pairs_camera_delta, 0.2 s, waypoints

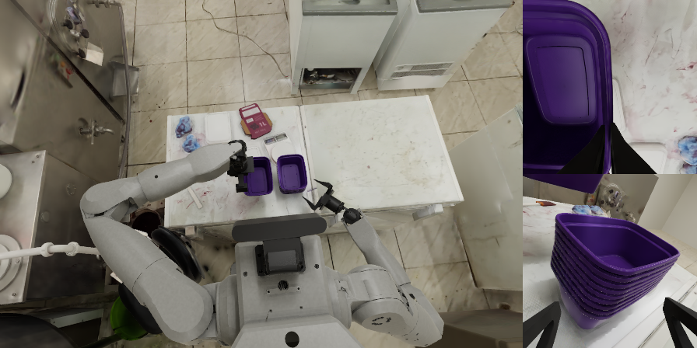R 218 69 1278, -78 -52 33, 54 -84 -6, 89. L -78 -2 1170, 2 35 94, -100 10 -2, 5. Camera 1331, -1 -34 -94

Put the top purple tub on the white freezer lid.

R: position x=+9 y=+6 z=-9 rotation rx=+0.9 ry=-1.1 rz=-0.2 grip=+1 | L: position x=-34 y=+9 z=+7 rotation rx=-0.3 ry=-1.1 rz=+0.1 grip=-5
